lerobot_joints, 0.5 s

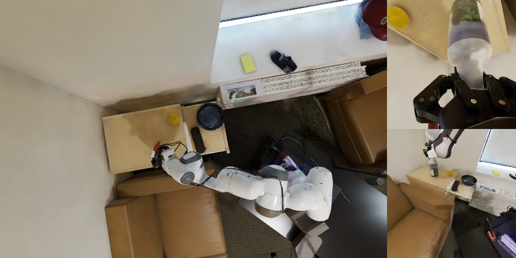R joints 30 46 -10 -85 -34 170 49, 796 332 228, 68 8 -73, -12 99 0, 44. Camera 624 148 1579, 5 -4 -100, -81 -58 -2
{"j1.pos": 29.7, "j2.pos": 45.9, "j3.pos": -10.2, "j4.pos": -85.5, "j5.pos": -34.0, "j6.pos": 170.4, "j7.pos": 48.6, "grip.pos": 49}

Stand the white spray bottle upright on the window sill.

{"j1.pos": 30.0, "j2.pos": 46.5, "j3.pos": -10.6, "j4.pos": -84.7, "j5.pos": -34.3, "j6.pos": 170.8, "j7.pos": 49.1, "grip.pos": 6}
